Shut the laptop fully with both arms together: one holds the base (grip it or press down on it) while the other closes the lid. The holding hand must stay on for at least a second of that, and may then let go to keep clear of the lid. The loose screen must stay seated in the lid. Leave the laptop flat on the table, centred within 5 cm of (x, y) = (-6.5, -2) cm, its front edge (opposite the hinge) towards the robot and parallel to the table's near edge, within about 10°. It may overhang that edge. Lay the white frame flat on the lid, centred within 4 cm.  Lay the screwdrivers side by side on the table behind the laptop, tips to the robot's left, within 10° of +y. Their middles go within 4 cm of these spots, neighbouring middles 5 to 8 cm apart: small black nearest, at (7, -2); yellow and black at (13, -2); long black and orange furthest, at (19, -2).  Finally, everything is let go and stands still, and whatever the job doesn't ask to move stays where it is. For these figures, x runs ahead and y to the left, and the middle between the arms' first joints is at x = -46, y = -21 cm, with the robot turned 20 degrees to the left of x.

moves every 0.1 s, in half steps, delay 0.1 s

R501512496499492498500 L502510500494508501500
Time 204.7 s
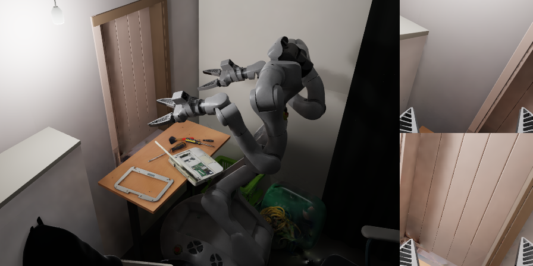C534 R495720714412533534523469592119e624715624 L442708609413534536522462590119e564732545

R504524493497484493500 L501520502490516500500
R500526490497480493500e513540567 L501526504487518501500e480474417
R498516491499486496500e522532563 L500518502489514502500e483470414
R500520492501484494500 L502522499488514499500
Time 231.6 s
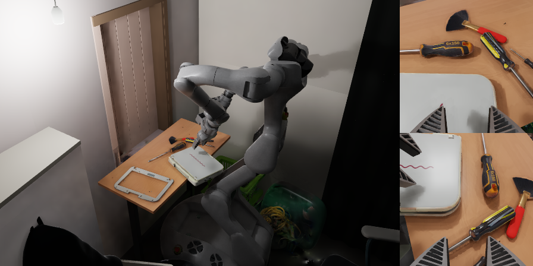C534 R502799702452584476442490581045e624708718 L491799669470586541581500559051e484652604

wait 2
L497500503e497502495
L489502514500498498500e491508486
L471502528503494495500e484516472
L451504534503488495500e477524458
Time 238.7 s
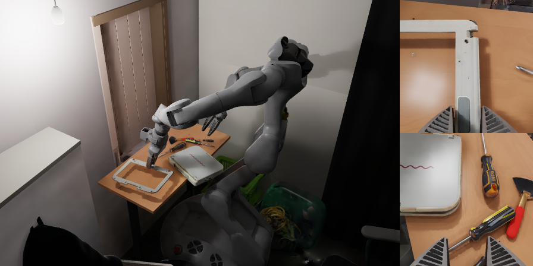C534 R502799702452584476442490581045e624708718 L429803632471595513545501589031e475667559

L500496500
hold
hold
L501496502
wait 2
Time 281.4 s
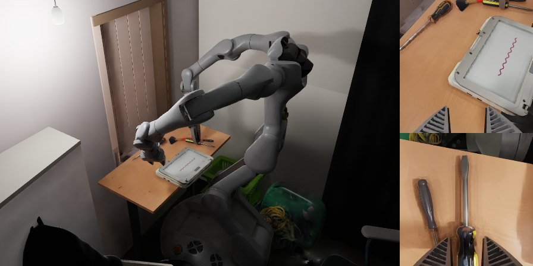C534 R490816703511598484461489409036e540683717 L444776604506584554599501487042e487640526

hold
hold
hold
hold
R500500500500500500464
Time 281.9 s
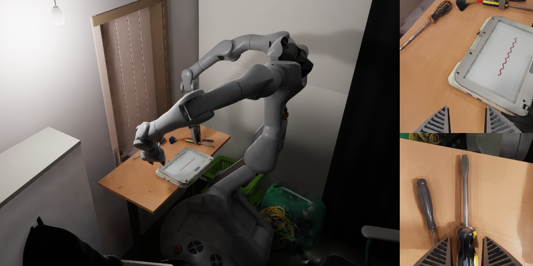C534 R490817703511598484460489409036e540683716 L444776604506584554599501487042e487640526

R500500500500500500464
R500500500500500500479
R500500500500500500480
R500500500500500500480
R499490496
R500478492
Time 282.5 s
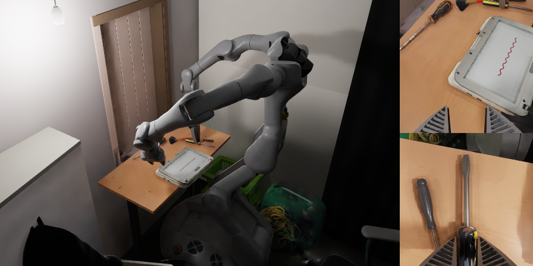C534 R491817703511598484461489409021e540683717 L444776604506584554599501487042e487640526

R496470493
R493468494
R495468495
R495468495
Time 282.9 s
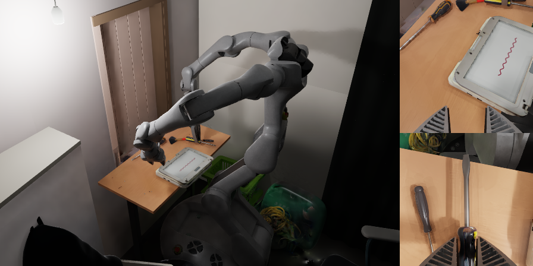C534 R491812700512598483461489409021e540678720 L444776604506584554599501487042e487640526

R495470495
R495470495
R497468495
R497468495
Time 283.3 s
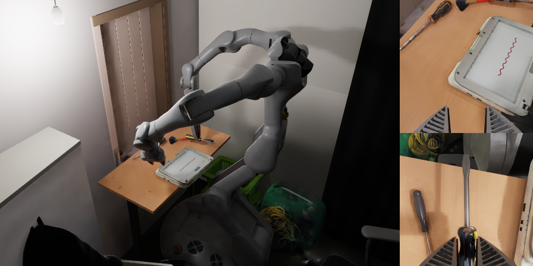C534 R491807698512598483461489409021e541673722 L444776604506584554599501487042e487640526

R497480497
R496492501
R499498504
R499498504
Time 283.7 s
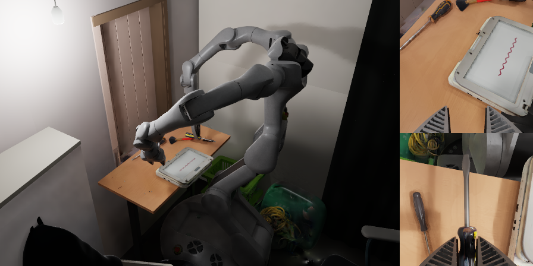C534 R491804698511598483461489409021e541671723 L444776604506584554599501487042e487640526

R499498504
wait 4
R493500494498502500490e499502498
R478498480495506503490e497504495
R458498461492512508490e495504495
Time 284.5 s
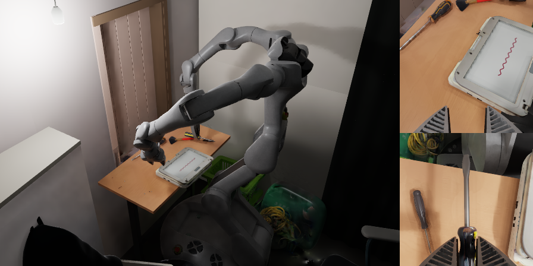C534 R489803698511598483460489409021e541670723 L444776604506584554599501487042e487640526

R432496441489520514490e494502492
R411492426486526517490e490504489
R391486419483532519490e487506485
R377480418481536520490e484508482
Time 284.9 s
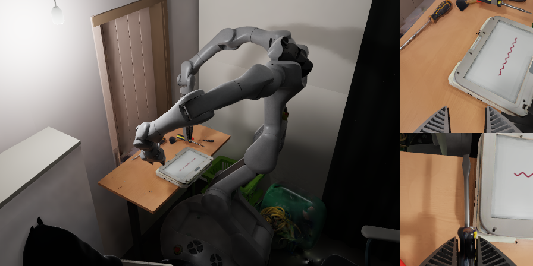C534 R475802687498597475447477418021e540671722 L444776604506584554599501487042e487640526

R364474423481542520490e484510480
R355468433481548520490e483510477
R357468446481552520490e483510477
R361468463481556518490e483510477
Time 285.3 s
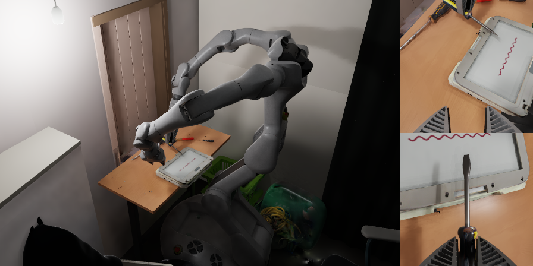C534 R448796672475591466429459442021e536672718 L444776604506584555599501487042e487640526

R371470480482558514490e483510476
R386476496483560510490e482510473
R403484512486560507490e482510471
R424496525487560501490e484512472
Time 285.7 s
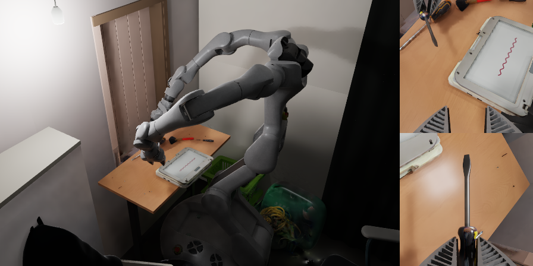C534 R423790670454584470417448482021e533674713 L444776604506584555599501487042e487640526

R447508533489560495490e484512470
R473520537492558492490e484512470
R498530534494554488490e486510472
R522538530495552485490e487510474
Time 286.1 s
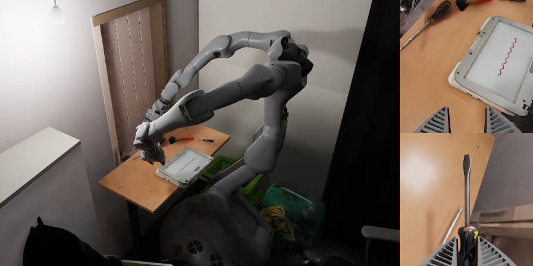C534 R414792677448584485415452522021e530675708 L444776604506584555599501487042e487640526

R538540523496548483490e489510475
R551542518496542481490e491508477
R561542512496536481490e492508480
R563536504498530481490e494508482
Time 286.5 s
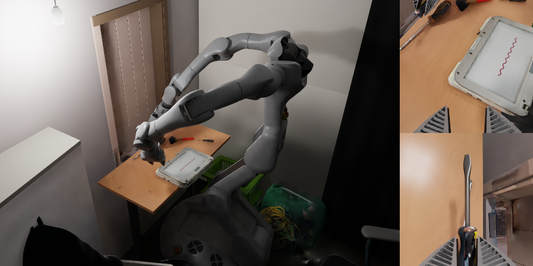C534 R423800682457590498422464551021e528677703 L444776604506584555599501487042e487640526

R562532500500524482490e494508482
R553526492499518485490e493506484
R538516495498514489490e496504489
R521510497499508494490e498504491
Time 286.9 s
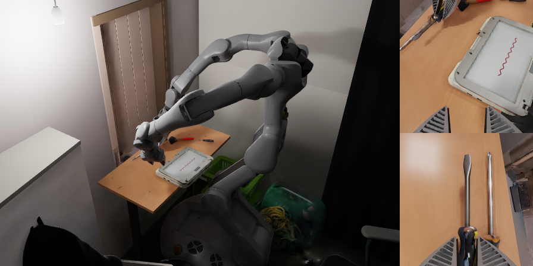C534 R435806682468595503427474564021e527678701 L444776604506584555599501487042e487640526

R507504497e499504494
hold
hold
hold
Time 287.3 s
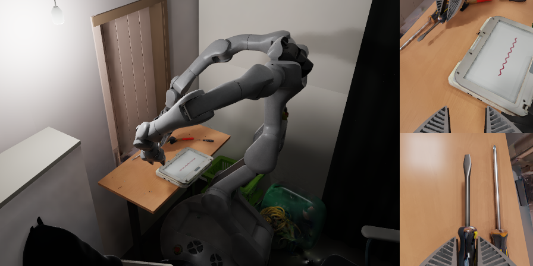C534 R437806682471596503428476565021e527678700 L444776604506584555599501487042e487640526

hold
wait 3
R500510502
R500520500
R500526498
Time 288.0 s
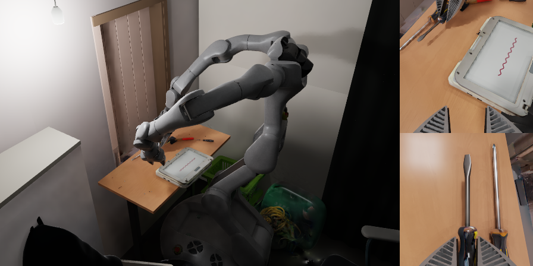C534 R437807682470595504429475566021e527679699 L444776604506584555599501487042e487640526

R503528497
R503528495
R503524495
R503520495
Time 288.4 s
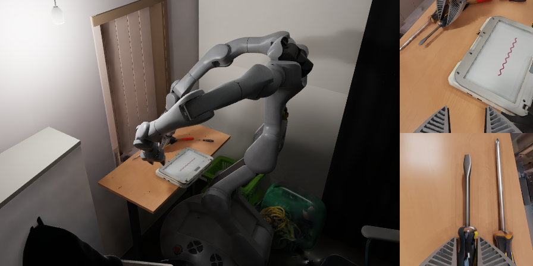C534 R436812682470595504429475566021e528683697 L444776604506584555599501487042e487640526

R503512497
R503510495
R503510497
R503512497
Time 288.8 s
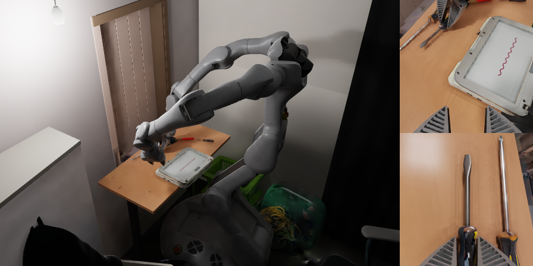C534 R436814682470595504429475566021e528685696 L444776604506584555599501487042e487640526

R503512497
R503512497
R503508497
R503504497
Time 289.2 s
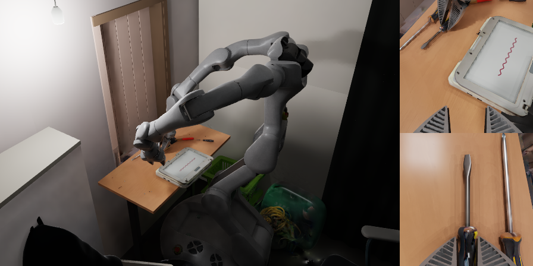C534 R437816682470595504429475566021e528687695 L444776604506584555599501487042e487640526

R501502496
R501502496
R501502496
R503502497
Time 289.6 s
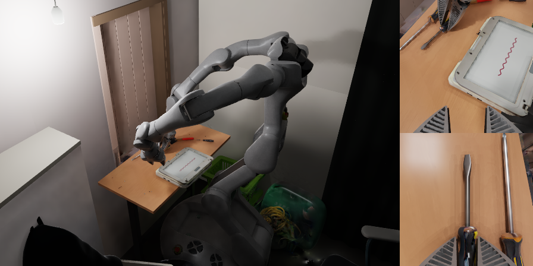C534 R437816682470595504429475566021e528687694 L444776604506584555599501487042e487640526

hold
hold
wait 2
R500500500500500500515
R500500500500500500515
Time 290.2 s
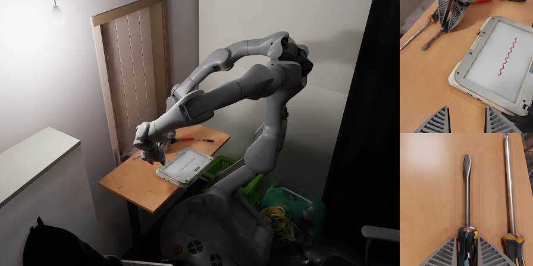C534 R437816682470595504429475565021e528687694 L444776604506584555599501487042e487640526

R500500500500500500514
hold
hold
hold
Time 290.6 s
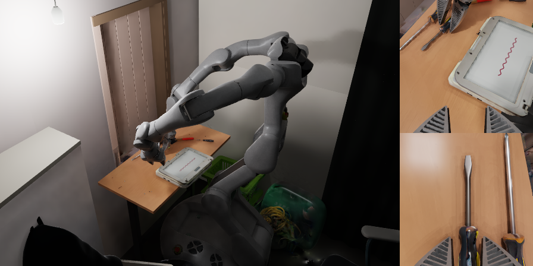C534 R437816682470595504429475565033e528687695 L444776604506584555599501487042e487640526

hold
R500488500
R500478500
R497468505
R495466503
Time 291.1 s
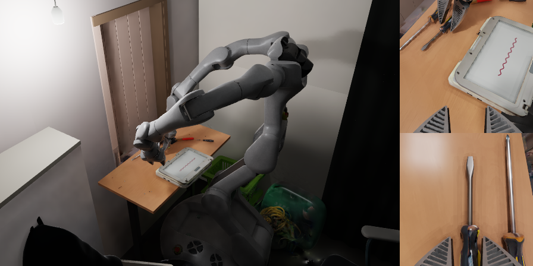C534 R437815681471596503428476565033e528685696 L444776604506584555599501487042e487640526

R495466503
R495466503
R495466503
R495466503
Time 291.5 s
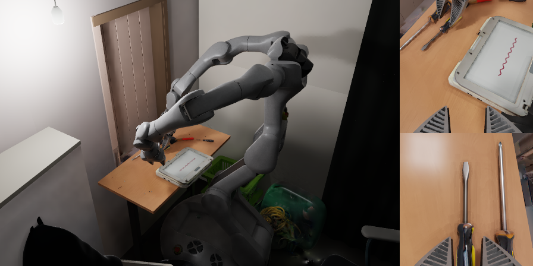C534 R437809682471596503428476565033e527680699 L444776604506584555599501487042e487640526

R496478501
R496490501
R498496500
hold
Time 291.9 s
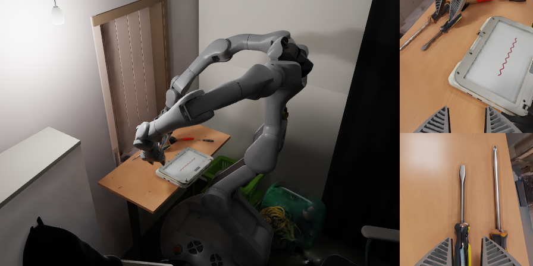C534 R437806682470595503428475565033e527677700 L444776604506584555599501487042e487640526

hold
R498496501
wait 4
R503502505e501498504
R514506518498506501500e507494522
